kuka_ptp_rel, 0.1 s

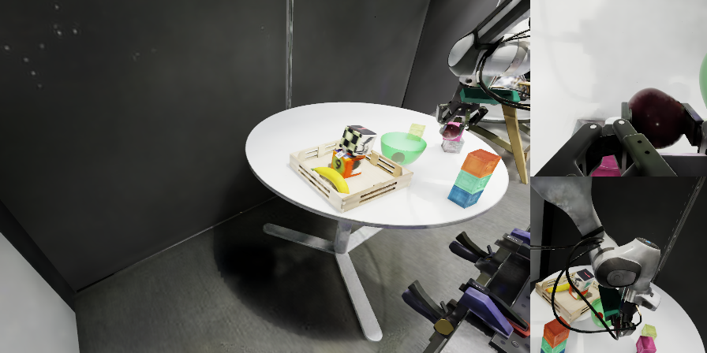R joints -30 32 -11 -108 10 145 2, 499 -431 126, 8 -5 -100, 77 64 3, 50. Camera 215 545 525, 67 -47 -57, -59 -81 -4

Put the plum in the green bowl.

PTP_REL {A1 1.58, A2 -0.39, A3 -0.28, A4 -0.51, A5 -0.63, A6 1.02, A7 1.70}
GRIP(9.3)
